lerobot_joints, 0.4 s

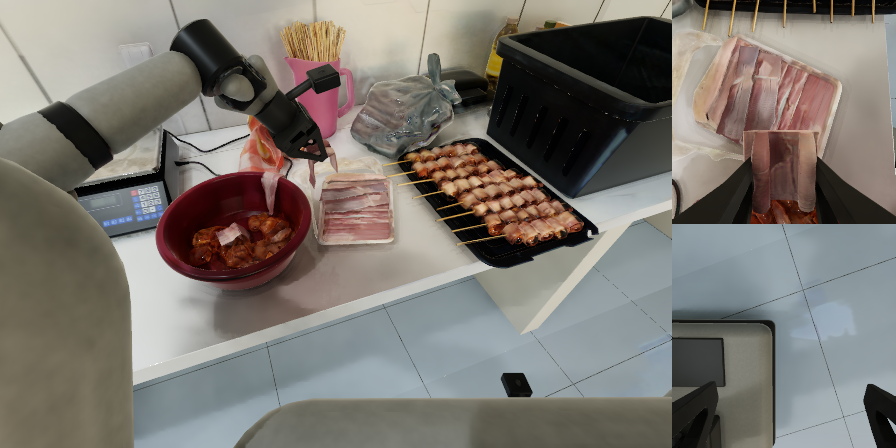R joints 47 31 9 -119 17 49 -1, 236 -282 -252, 29 -1 -96, 0 -100 1, 89. L joints -50 46 -37 -105 27 50 -53, 577 97 210, 22 -56 -80, -93 -36 0, 35. Torso joints 687. Base. Camera 66 60 541, 70 1 -71, 0 -100 -1
{"right_j1.pos": 47.5, "right_j2.pos": 31.3, "right_j3.pos": 9.3, "right_j4.pos": -118.9, "right_j5.pos": 16.6, "right_j6.pos": 49.1, "right_j7.pos": -1.4, "right_grip.pos": 99, "left_j1.pos": -50.3, "left_j2.pos": 46.4, "left_j3.pos": -36.9, "left_j4.pos": -105.1, "left_j5.pos": 26.5, "left_j6.pos": 49.7, "left_j7.pos": -53.4, "left_grip.pos": 39, "t1.pos": 686.9, "forward.pos": 0.0, "left.pos": 0.0, "turn_left.pos": 0.0}

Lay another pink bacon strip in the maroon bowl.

{"right_j1.pos": 47.5, "right_j2.pos": 31.3, "right_j3.pos": 9.3, "right_j4.pos": -118.9, "right_j5.pos": 16.6, "right_j6.pos": 49.1, "right_j7.pos": -1.4, "right_grip.pos": 99, "left_j1.pos": -45.6, "left_j2.pos": 55.4, "left_j3.pos": -33.2, "left_j4.pos": -110.3, "left_j5.pos": 32.9, "left_j6.pos": 51.2, "left_j7.pos": -47.3, "left_grip.pos": 34, "t1.pos": 686.9, "forward.pos": 0.0, "left.pos": 0.0, "turn_left.pos": 0.0}
